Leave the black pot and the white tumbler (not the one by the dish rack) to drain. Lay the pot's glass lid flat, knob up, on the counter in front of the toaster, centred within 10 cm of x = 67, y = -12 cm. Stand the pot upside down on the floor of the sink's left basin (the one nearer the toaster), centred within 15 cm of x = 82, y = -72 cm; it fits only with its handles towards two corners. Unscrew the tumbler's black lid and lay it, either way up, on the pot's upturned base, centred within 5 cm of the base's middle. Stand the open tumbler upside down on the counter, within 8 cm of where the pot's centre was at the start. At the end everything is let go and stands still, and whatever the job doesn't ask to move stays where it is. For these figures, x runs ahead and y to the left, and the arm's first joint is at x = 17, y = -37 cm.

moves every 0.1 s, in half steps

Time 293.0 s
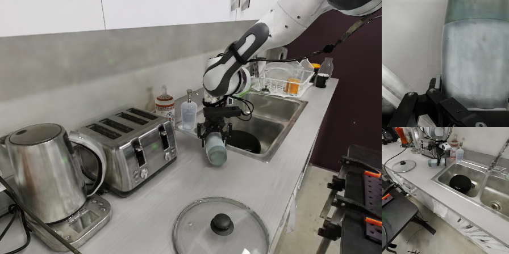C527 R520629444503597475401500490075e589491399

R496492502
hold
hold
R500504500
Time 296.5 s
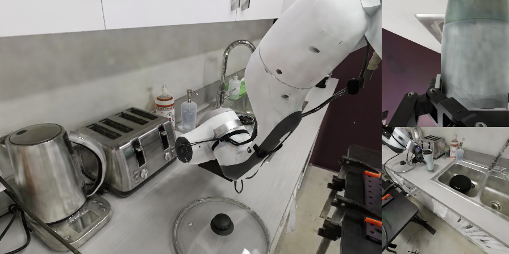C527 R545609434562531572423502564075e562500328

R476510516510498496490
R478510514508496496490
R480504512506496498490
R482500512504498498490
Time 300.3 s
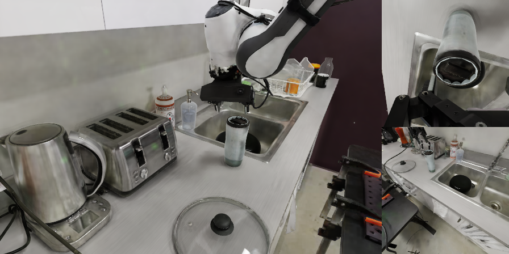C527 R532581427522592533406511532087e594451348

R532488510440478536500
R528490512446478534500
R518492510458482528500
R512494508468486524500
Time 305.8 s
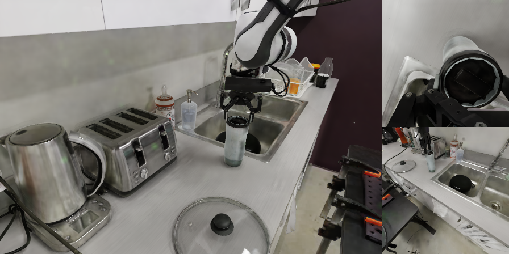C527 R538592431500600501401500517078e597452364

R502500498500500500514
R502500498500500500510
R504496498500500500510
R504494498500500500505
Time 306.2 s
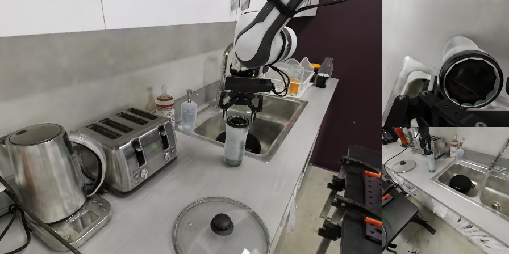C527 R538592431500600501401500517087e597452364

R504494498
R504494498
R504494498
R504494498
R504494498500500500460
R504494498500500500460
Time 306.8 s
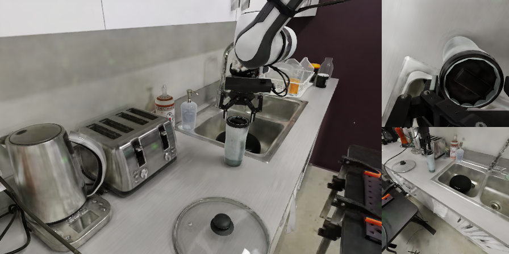C527 R538592431500600500401500517081e597452364

R502494498500500500460
R502494498500500500460
R502494498500500500460
R500494500500500500460
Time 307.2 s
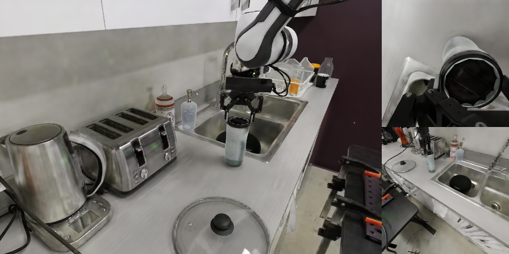C527 R538592431500600500401500517078e597451363

R500494500
R498496502
hold
hold
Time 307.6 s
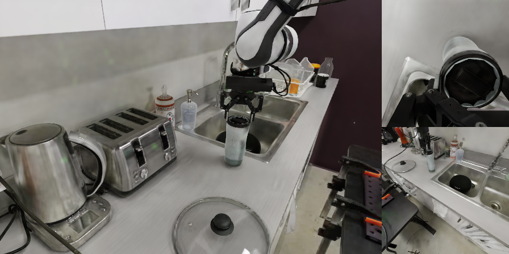C527 R538592431500600500401500517078e597451363

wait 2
R502502502
R502506502
R500508502
R500512500
R500512500500494500490
R500514502500488500490
R500512502500462500490
R498512502500438500490
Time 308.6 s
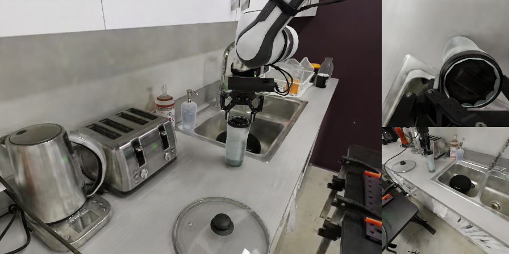C527 R539592430501600500400500507078e598451364

R498512504500412500490
R496510504500394500490
R496508504500384502490
R494508504500380502490
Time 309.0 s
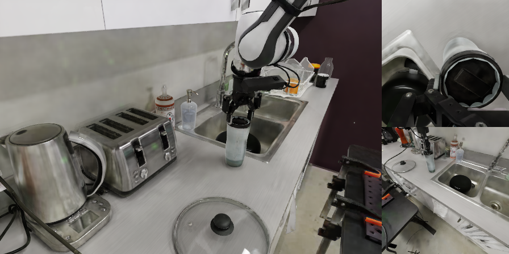C527 R539592430501600500410501456078e599451366

R494510502500378502490
R494510502500376502490
R494508504500376502490
R494508504500376502490
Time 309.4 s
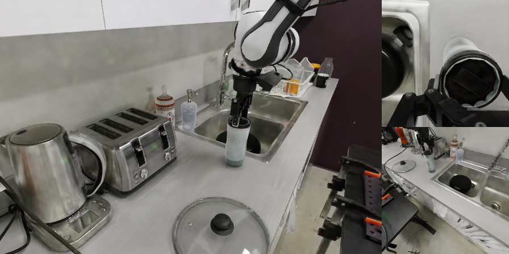C527 R539592431501600500453500411078e602451369

R492510504500376502490
R492510502500376502490
R490510502500386502490
R490510502500396504490
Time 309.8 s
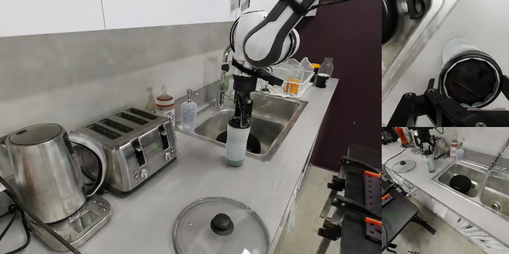C527 R540592431501600500513500401078e604450371

R490508502500420504490
R490506502500440502490
R490490502500464502490
R490474500500480502490
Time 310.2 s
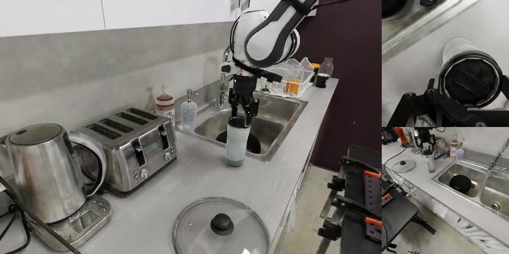C527 R540592431501600500540500408078e605450373

R490464500498490502490
R494458498498494502490
R496470496
R498486496
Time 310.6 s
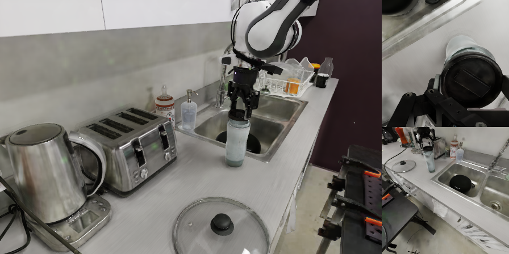C527 R539585432499600502543502410078e608448371

R498500492
R500508492
R500510490
R498510492
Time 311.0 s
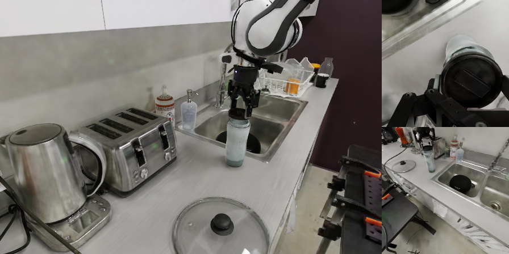C527 R539585432500600501544501410078e608448370

R498508494
R498508496
R498506500
R496506500
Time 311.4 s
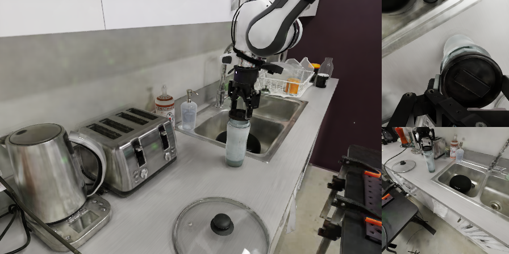C527 R539585431500600500544500410078e609448371

R496506500
R496504502
R496502502
R494500504
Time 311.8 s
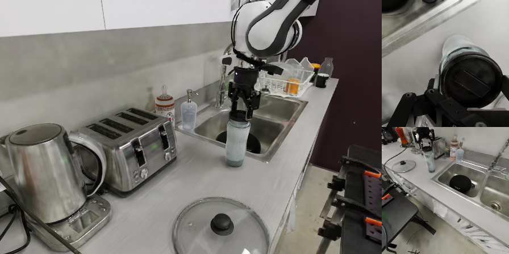C527 R539586431500600500544500410078e608448371

R494498504
R494498504
R496500502
R496500502
hold
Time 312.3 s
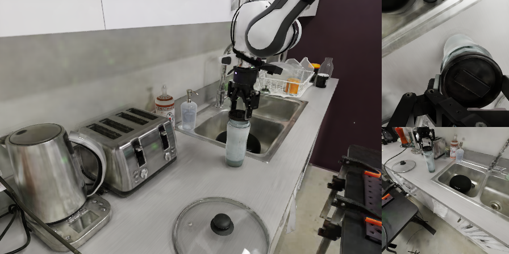C527 R539586431500600500544500410078e608448371

hold
hold
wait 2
R516504516
R532508532
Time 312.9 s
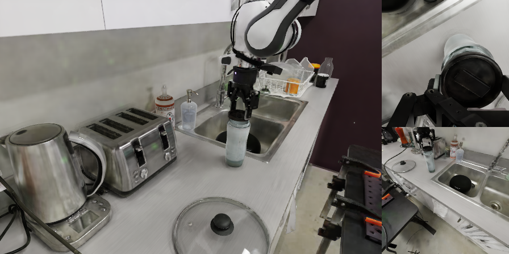C527 R539586432499600500544500410078e608448372

R560516564
R579524590
R577542614
R565556628
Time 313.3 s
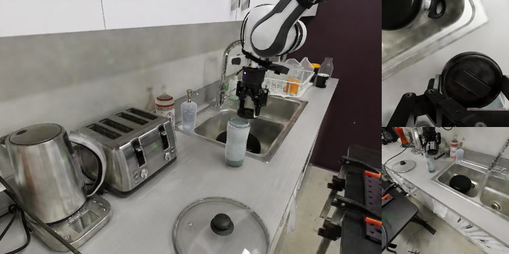C527 R550589444500600499544499410078e610450377

R537574634
R517590634
R501600636
R495602640
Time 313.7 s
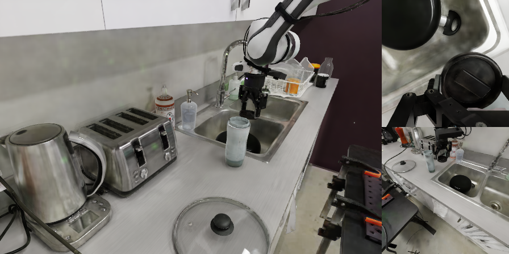C527 R555599462500600499544499410078e607460389

R493600644
R495598648
R497600640
R501602632
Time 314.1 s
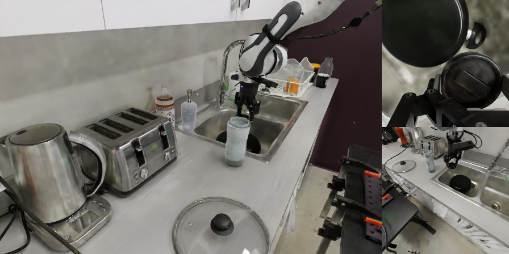C527 R556613481499600500544500410078e604476402

R503602612
R503602596
R504604580
R504604572
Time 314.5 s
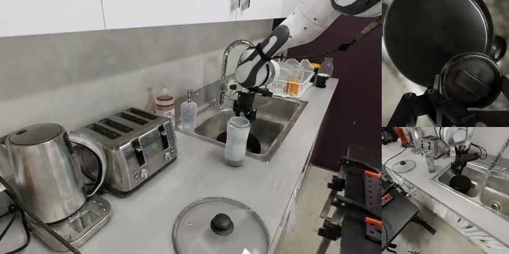C527 R558628494499600500543500410078e604494410

R506602564
R508600560
R506584550
R502570542
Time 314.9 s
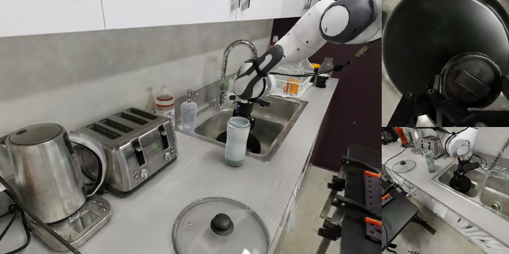C527 R560642500499600499543500410078e604509414

R498552532
R496540524
R496532518
R496528514
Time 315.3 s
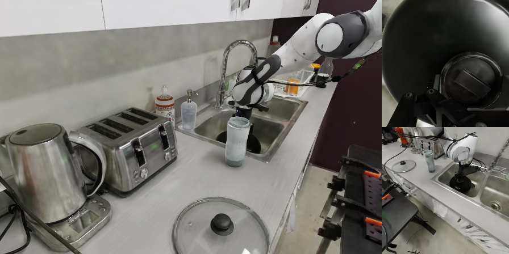C527 R560648502499600499543500410078e604518414

R498520510
R498512508
R498504508
R500500508
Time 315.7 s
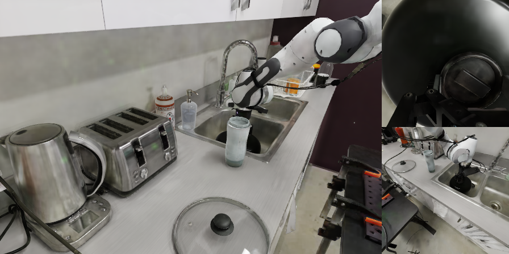C527 R559650503499600500543500410078e604521414

R500500506
R502500504
R502500502500498498514
R502500502500500498510
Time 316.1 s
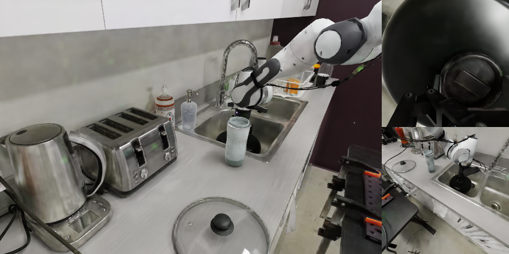C527 R559650503499600500544500410080e605522414

R502500500500500498510
R500500500500502498505
hold
hold
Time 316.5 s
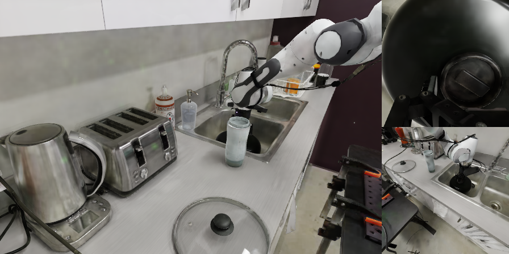C527 R560650504500600500545500411087e605522414

R498476496
R498454496500500500500
R496424476494498508500
R496402456486496516500
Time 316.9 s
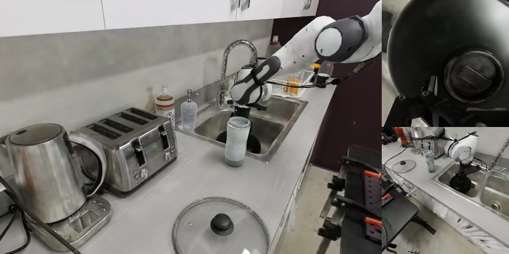C527 R558646504498600500544501410087e606519415

R496380420476492528500
R499366394468486536500
R499360368462482544500
R497360352458480550500
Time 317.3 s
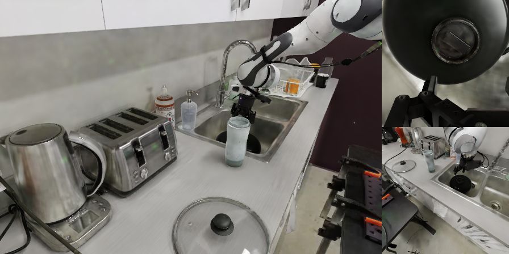C527 R555630495480597485548496413087e615503417

R497378344454478556500
R497398342452478558500
R497426350452478562500
R493448360454478564500
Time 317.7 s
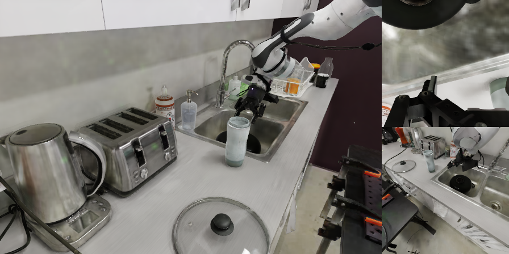C527 R554616477457581459559491420087e630494419

R487466368454480566500
R479476378452480566500
R473484384452482568500
R467484392452484570500
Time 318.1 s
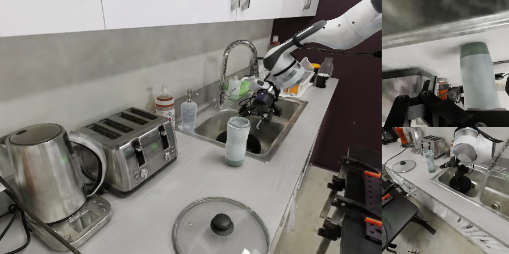C527 R554611458443552437570491429087e641502421

R465486406454486568500
R466486416458488564500
R468488438466492552500
R470488454474494542500
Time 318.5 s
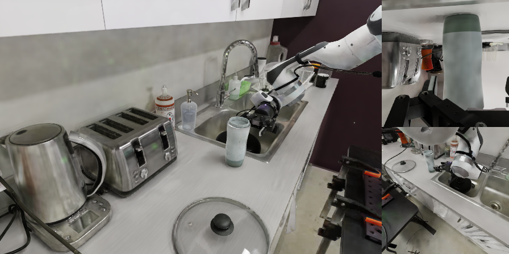C527 R552610446438521425577496436087e645517423

R474488474484498528500
R478488488492500518500
R482486494496500512500
R486486496498500508500
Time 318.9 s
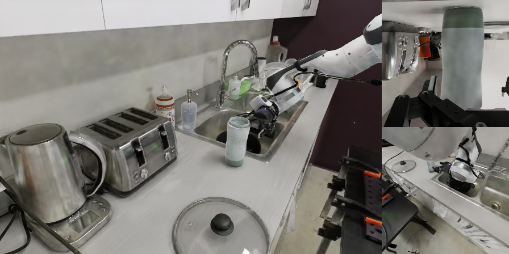C527 R550610444437513423577499436087e645523422

R486488494500500508500
R488494492
R490500490
R494502490
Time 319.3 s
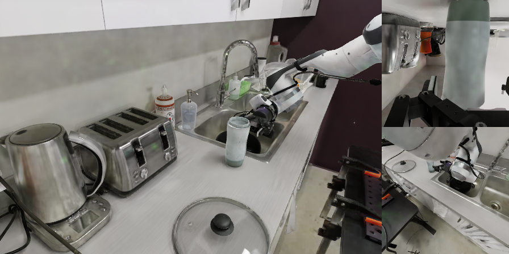C527 R549608445436510424577501436087e645523422

R498504492
R502504494
R504506496
R506504498
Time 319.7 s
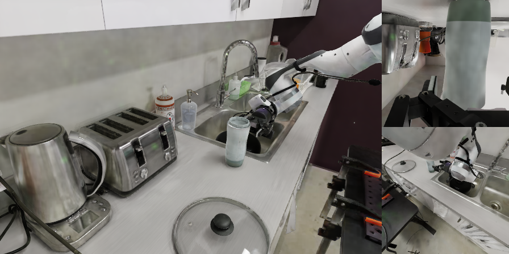C527 R548608444437510423577501436087e644523422

R504502500
hold
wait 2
R488500484
R476502470
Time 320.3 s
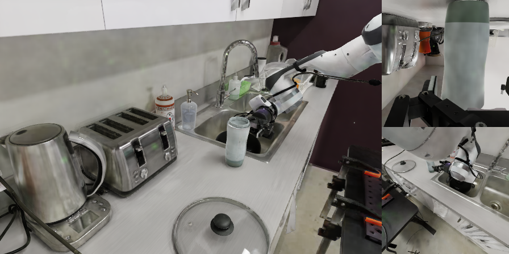C527 R548609443437510423577501436087e644523423

R464504454
R454506446
R452506444
R452504446
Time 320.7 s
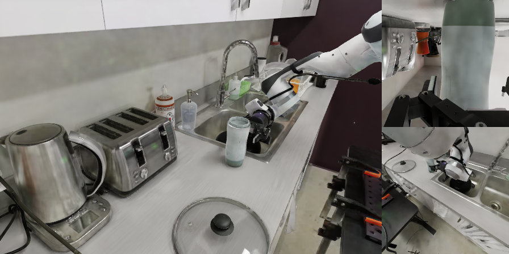C527 R543610435437510423578500437087e643521423

R452500450e486474502
R452500452e486476502
R458500458
R466502464
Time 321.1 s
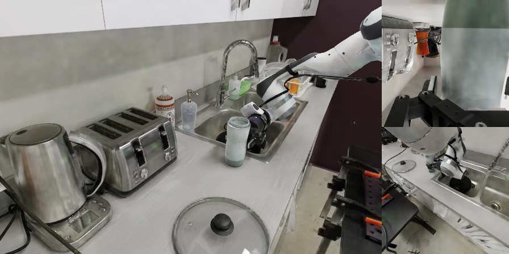C527 R536611427437509423578501437087e641520423

R478500478
R488496490
R492494500
R494494504
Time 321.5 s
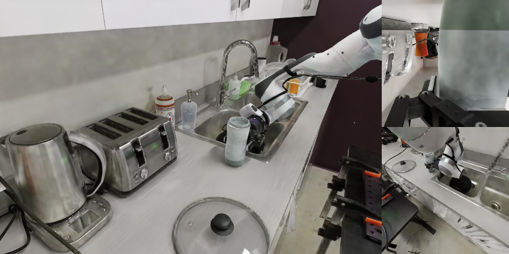C527 R535611425437510423578500437087e640519423

R494496504
R494496504
R494496502
R496496500
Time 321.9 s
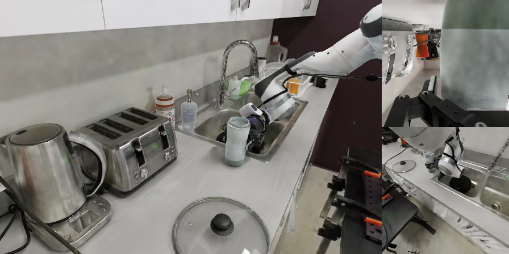C527 R535611425437511423577501437087e640518423

R496496500500500500460
R496496500500500500460
R498498500498500500460
R498498500498500500460
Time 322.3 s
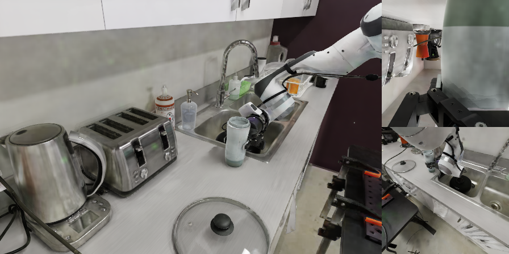C527 R534611425437511423577501437073e640517423

R500498500498500500460
R500498500498500500460
R500482500498500500460
R500464500
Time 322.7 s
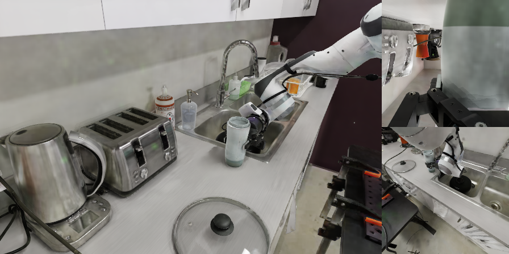C527 R534611425437511423577501437073e640517423

R498454500490502492490
R500448500484504482490
R498450498472506464490
R498454496460506452490
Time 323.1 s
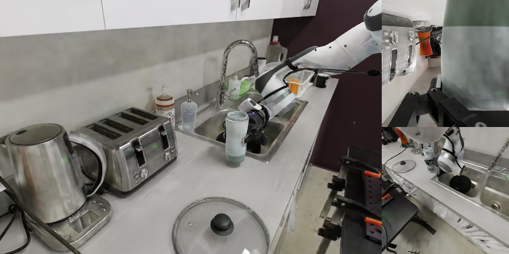C527 R533605425436510424575488435073e641513423

R496456492446508434490
R496460490434508420490
R496470488429508412490
R496476486425506406490
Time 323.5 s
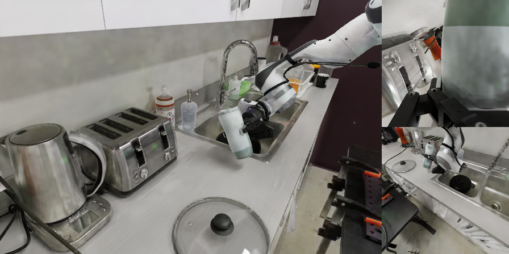C527 R532600425435509425558442442073e639507422

R496480484423506404490
R496480484421506404490
R498482486419506406490
R498482488419506406490
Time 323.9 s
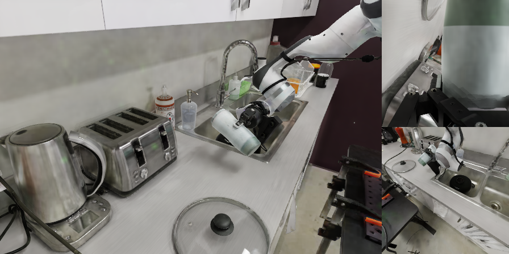C527 R530599423435510425524409467073e634503421

R498486488419506406490
R496490488419506404490
R496492488417506404490
R494494486417506404490
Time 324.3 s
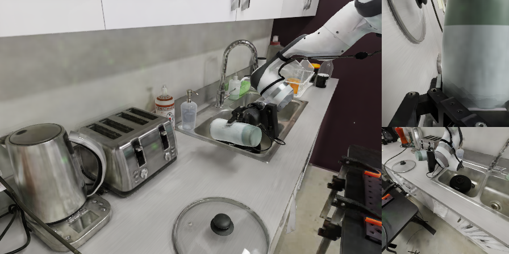C527 R529599422435510425471405512073e628501420

R494498486417506406490
R492502486417506406490
R488510482419506408490
R484518480421506410490
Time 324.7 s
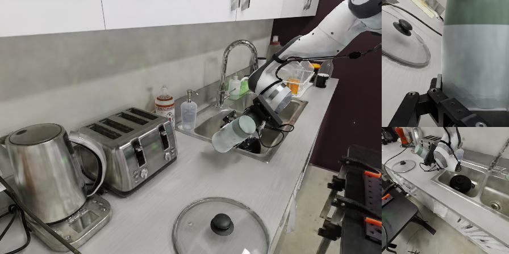C527 R527602419435509425436440548073e623500419

R482520480428504418490
R480522480434502428490
R482520484444502442490
R484520488452502452490
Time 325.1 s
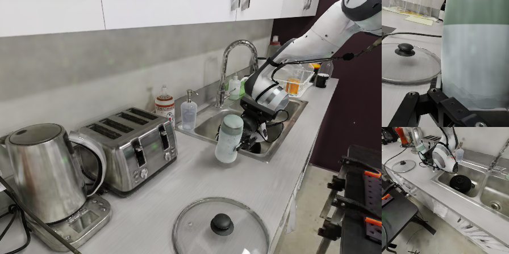C527 R525605416435511424424478562073e618500418

R488530494466500468490
R492542500476498480490
R494544502482498488490
R494544504486498494490
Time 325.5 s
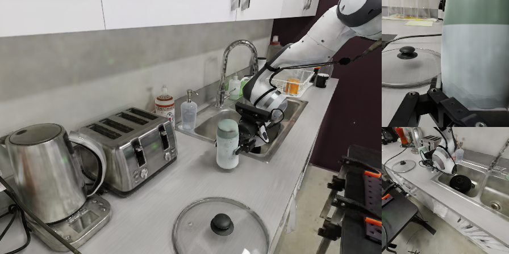C527 R524611415436511424424496564073e616504418

R494530504488496496490
R494518504490496498490
R494508504492496498490
R494508502494496498490
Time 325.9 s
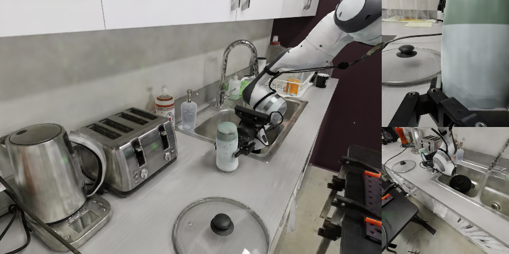C527 R524613415435509424424497565073e616507418

R496510504494496498490
R498512506494496498490
R506514514496496498490
R512516520
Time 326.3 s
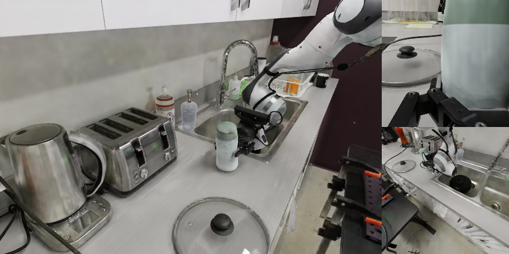C527 R524613416436508424424498565073e616508418

R518516528
R524516532
R520516526
R516516518
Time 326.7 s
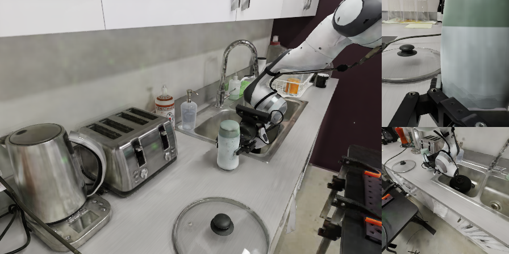C527 R526613419435508424424498565073e616509419

R510514510
R508514506
R508514506
R508514504
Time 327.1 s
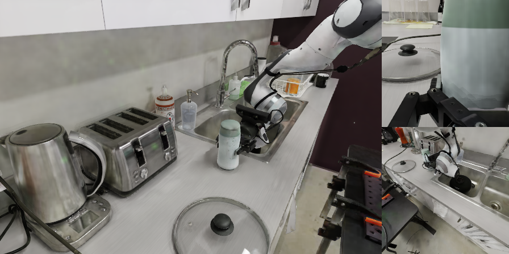C527 R526613420436508424423499564073e616510419

R506514502
R504512500
R502512498
R500510496
